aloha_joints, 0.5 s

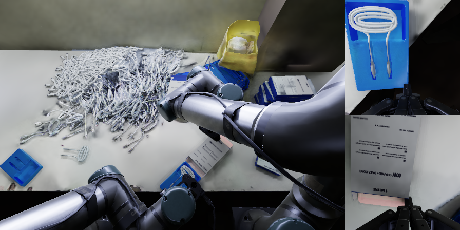R joints -50 -116 -106 -228 -85 79, 386 -178 24, 4 -5 -100, 63 78 -1, 1. L joints -139 -80 -149 -42 91 -2, 86 2 24, 0 0 -100, -73 -69 1, 0. Camera 87 13 757, 46 0 -89, 1 -100 0
[-2.420, -1.405, -2.597, -0.739, 1.580, -0.039, 0.00, -0.873, -2.024, -1.854, -3.985, -1.487, 1.373, 0.01]

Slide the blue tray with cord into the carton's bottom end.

[-2.421, -1.380, -2.588, -0.772, 1.580, -0.039, 0.00, -0.857, -2.021, -1.866, -3.976, -1.478, 1.397, 0.00]
